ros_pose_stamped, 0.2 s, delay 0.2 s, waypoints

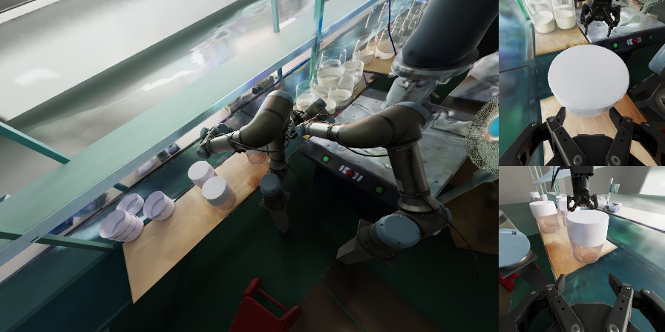R 408 369 155, -53 64 -56, 77 64 0, 88. L 221 597 166, 46 -40 -79, -65 -76 0, 87. Camera -327 -4 966, 41 47 -79, 48 -84 -25
right_pose: {position: {x: 0.4084, y: 0.3686, z: 0.1550}, orientation: {x: -0.374, y: -0.799, z: -0.200, w: 0.427}}
right_gripper: {position: 0.0876}
left_pose: {position: {x: 0.2207, y: 0.5968, z: 0.1660}, orientation: {x: 0.887, y: -0.329, z: 0.304, w: 0.114}}
left_gripper: {position: 0.0874}

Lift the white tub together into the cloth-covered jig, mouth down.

right_pose: {position: {x: 0.3745, y: 0.4557, z: 0.0967}, orientation: {x: -0.336, y: -0.806, z: -0.187, w: 0.450}}
left_pose: {position: {x: 0.2146, y: 0.6029, z: 0.1290}, orientation: {x: 0.844, y: -0.311, z: 0.410, w: 0.152}}
left_gripper: {position: 0.0873}
